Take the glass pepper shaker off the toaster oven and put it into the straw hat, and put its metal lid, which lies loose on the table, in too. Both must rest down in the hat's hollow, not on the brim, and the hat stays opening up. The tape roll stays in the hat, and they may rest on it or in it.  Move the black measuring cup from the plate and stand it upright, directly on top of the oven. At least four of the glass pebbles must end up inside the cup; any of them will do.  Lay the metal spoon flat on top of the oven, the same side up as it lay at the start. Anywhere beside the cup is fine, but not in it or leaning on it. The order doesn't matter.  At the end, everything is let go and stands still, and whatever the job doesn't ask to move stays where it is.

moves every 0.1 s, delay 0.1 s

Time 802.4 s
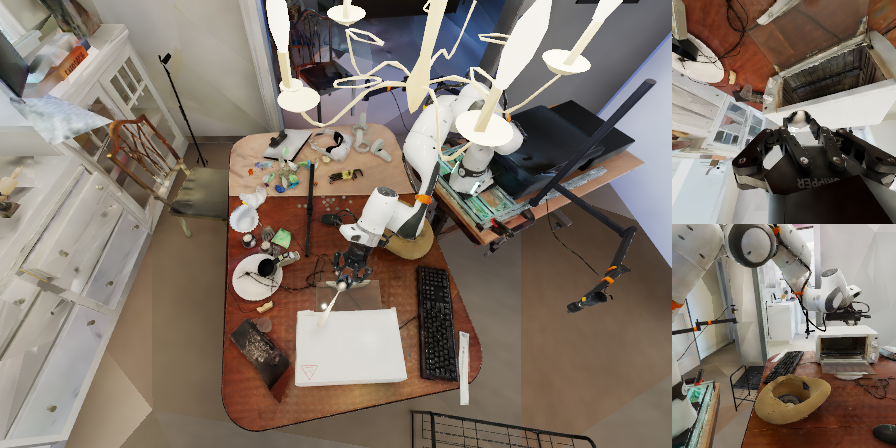C557 R508730332462574444586507450044e600646450

R509502454497505497490
R510503449497505497490
R507503457497504498490
R505508455498504498490
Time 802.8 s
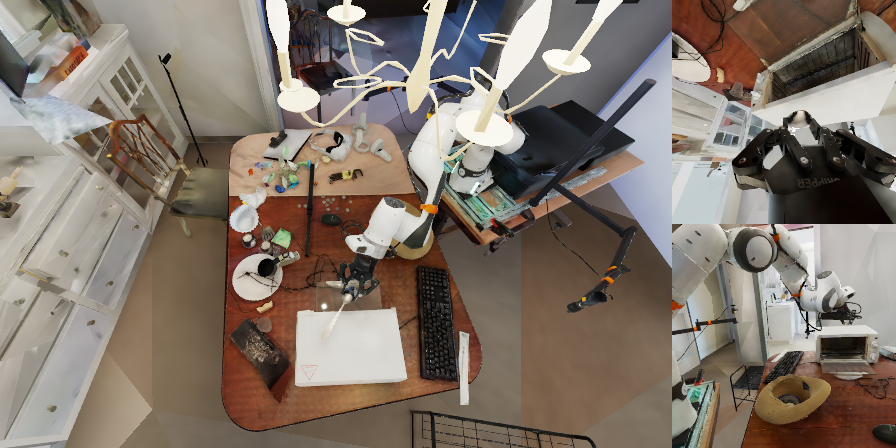C557 R512731323462574444585503447044e602649444

R502513454498504498490
R499513459498504498490
R494519462498503499490
R490522468
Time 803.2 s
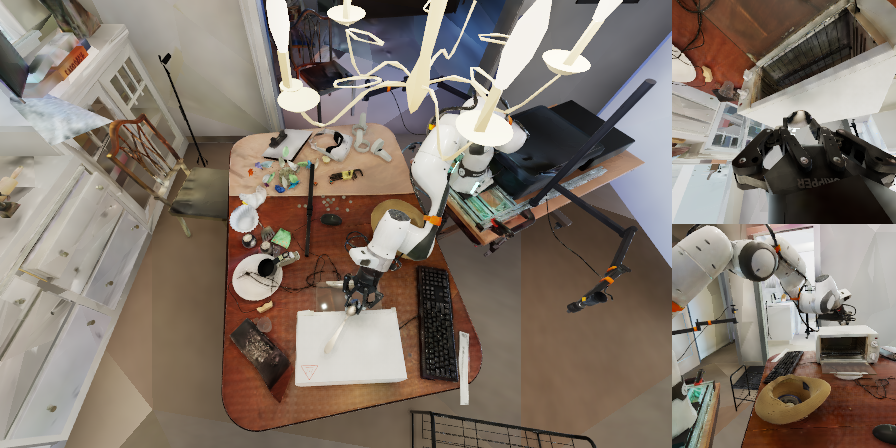C557 R514734314462573443584501445044e603655438

R487523473
R488521476
R490517478
R493511480
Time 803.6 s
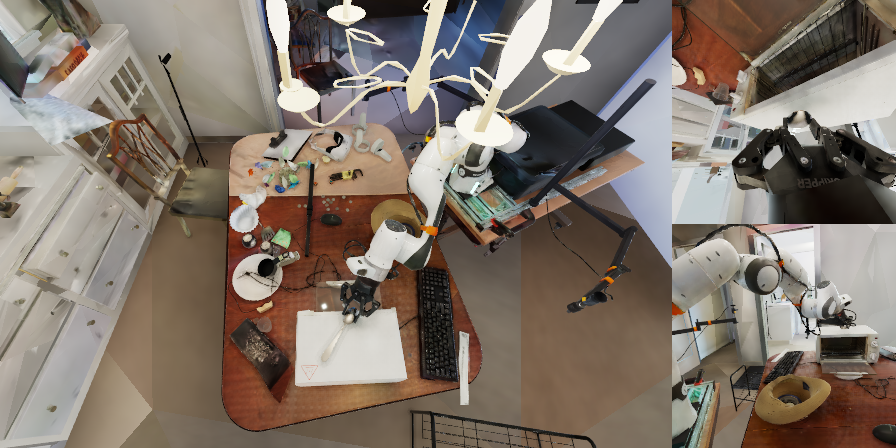C557 R512741310462573443583499444044e602664434

R495508482
R496507485
R497508486
R498509487
